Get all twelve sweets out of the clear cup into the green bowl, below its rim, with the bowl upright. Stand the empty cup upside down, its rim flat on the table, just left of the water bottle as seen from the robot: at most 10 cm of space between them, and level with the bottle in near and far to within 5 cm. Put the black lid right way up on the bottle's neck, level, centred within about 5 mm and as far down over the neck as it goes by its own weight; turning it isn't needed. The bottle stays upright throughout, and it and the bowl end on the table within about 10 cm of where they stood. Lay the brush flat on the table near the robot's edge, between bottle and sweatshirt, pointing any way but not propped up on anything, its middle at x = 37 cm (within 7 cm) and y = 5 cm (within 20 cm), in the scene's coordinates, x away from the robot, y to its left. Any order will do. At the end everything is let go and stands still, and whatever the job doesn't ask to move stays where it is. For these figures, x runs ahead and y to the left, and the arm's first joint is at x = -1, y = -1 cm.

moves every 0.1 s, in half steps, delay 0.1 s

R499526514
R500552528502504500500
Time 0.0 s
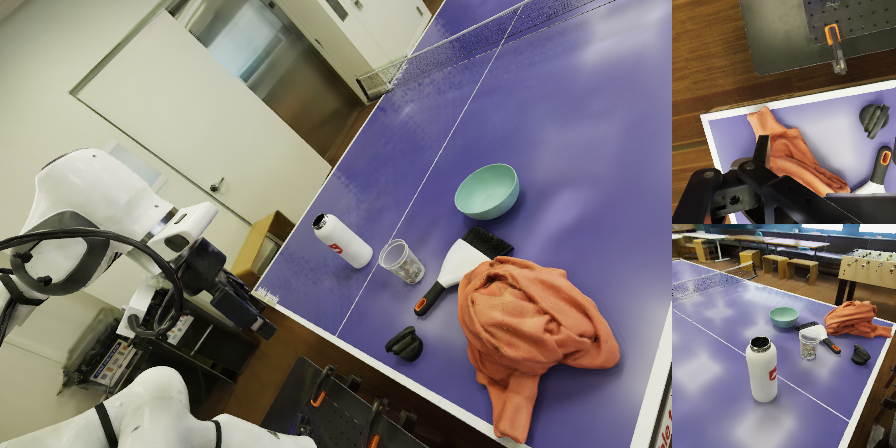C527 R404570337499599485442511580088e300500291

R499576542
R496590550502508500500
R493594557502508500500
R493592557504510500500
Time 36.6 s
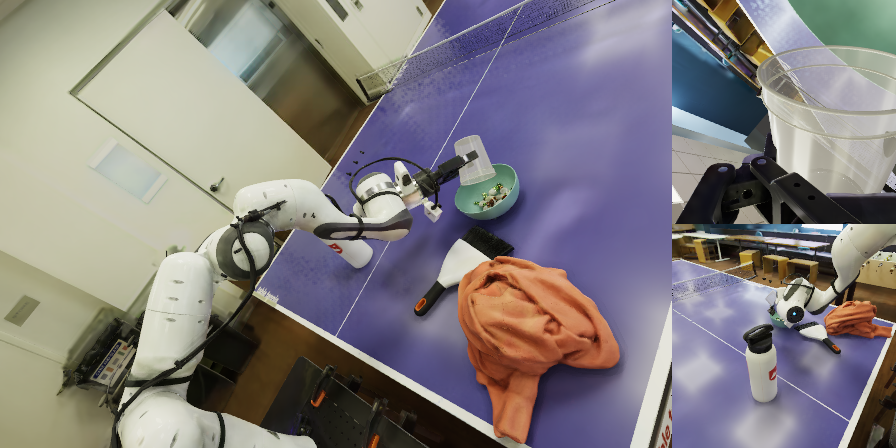C527 R494647470595526517470565570077e382555385

hold
R470466504502500502490
R443432509506500504490
R416428501506500504490
R396436482506502504490
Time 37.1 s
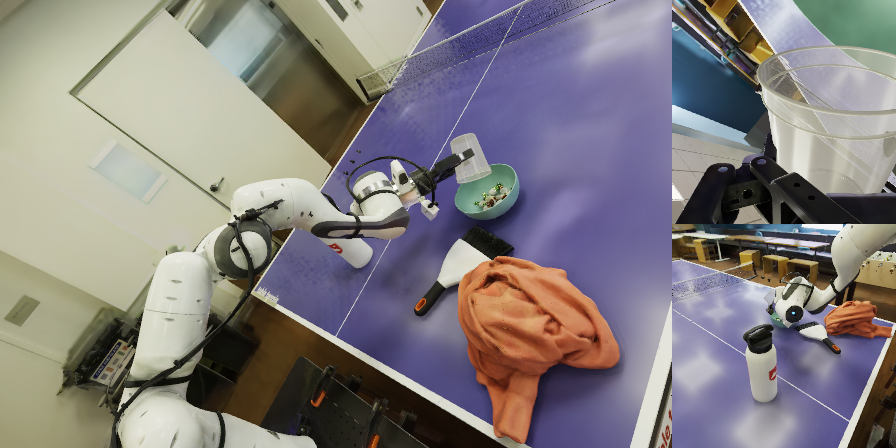C527 R490642474595525519469563571077e379552385

R387456463504504504490
R384474449504504506490
R383484443504504506490
R385488441506502504490
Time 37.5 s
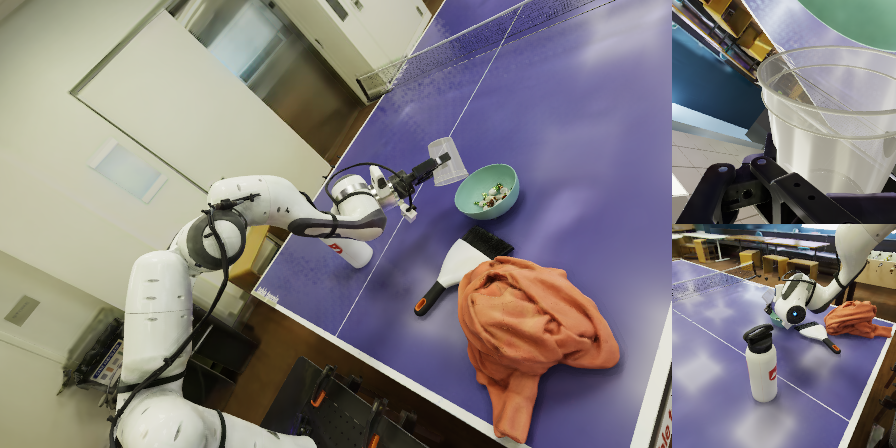C527 R476638474595525519469561573077e373541386

R385488443506502504490
R383488447508500503490
R384486451508498503490
R384486453508498501490
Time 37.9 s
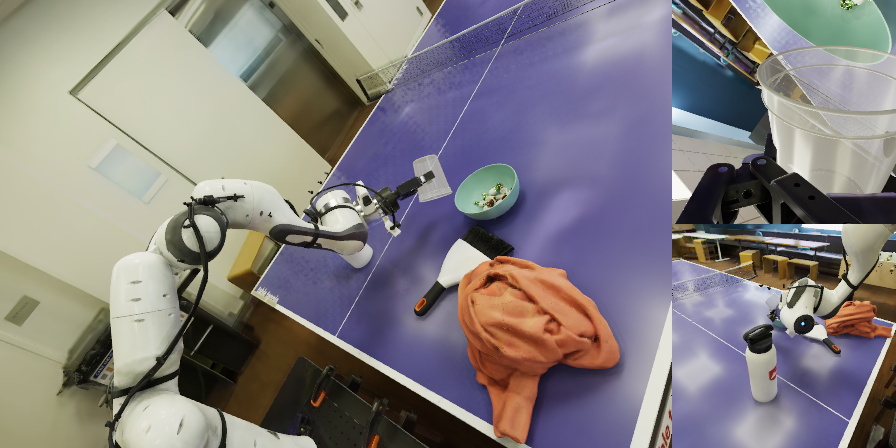C527 R462640469595525520469558576077e367534386

R386486453508498501490
R386486455508498501490
R388488455508498501490
R388488455510498501490
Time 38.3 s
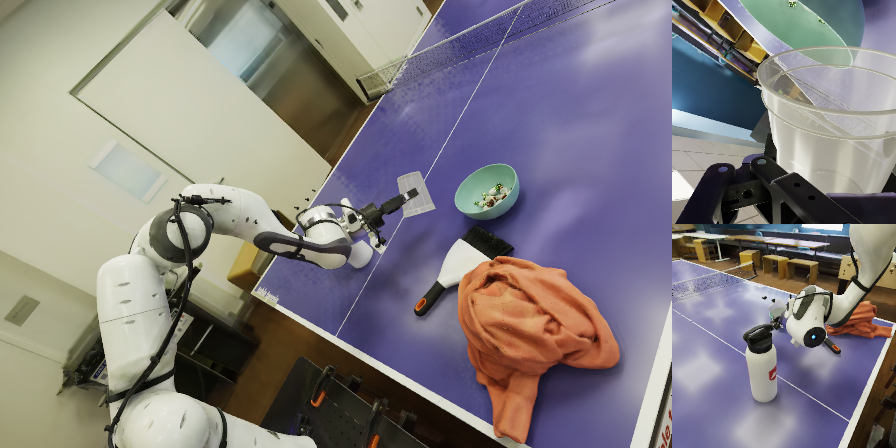C527 R447641466594525522468554578077e361529386

R390488455510498501490
R392490455510500501490
R392490455510500501490
R394492454508500501490
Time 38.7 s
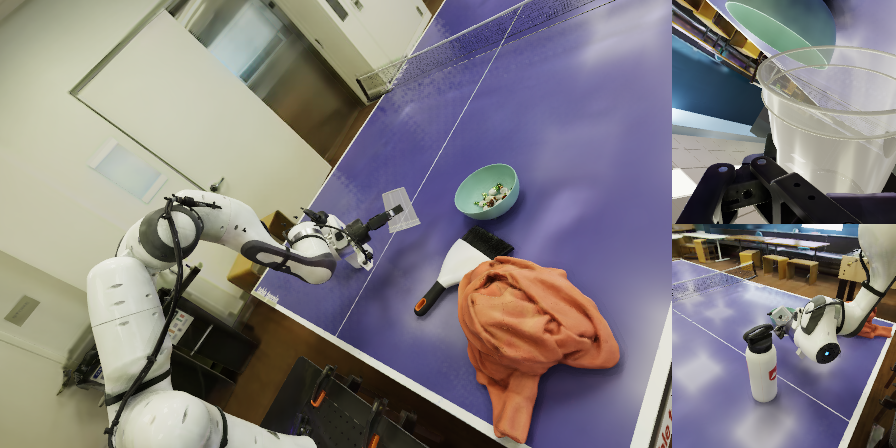C527 R432643463594523525467550580077e356526386

R394492452508502503490
R394492452510502503490
R396492452510502503490
R396492454510502501490
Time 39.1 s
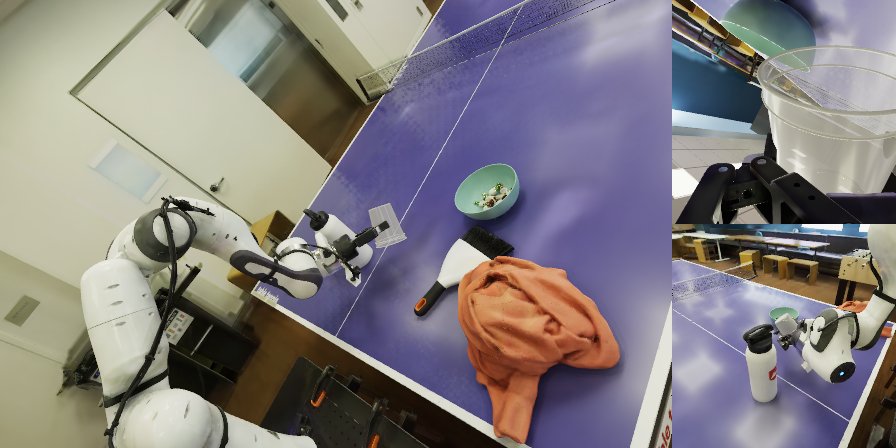C527 R417645460594523527465546582077e351524387

R396492456510502501490
R396492458510502501490
R397492462510502501490
R397492464510502501490
